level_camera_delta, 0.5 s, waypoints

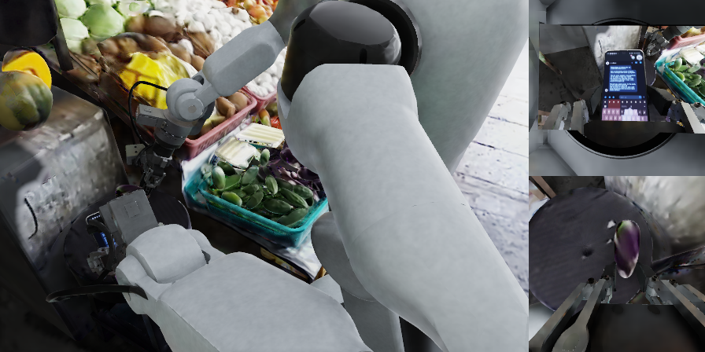R -319 743 783, -49 86 -13, -27 0 96, 32. L -240 548 457, -46 61 65, 82 2 57, 78. Camera 687, 0 66 75, 100 0 0

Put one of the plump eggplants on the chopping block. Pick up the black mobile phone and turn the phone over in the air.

R496516499500501500486 L500499499500500500483
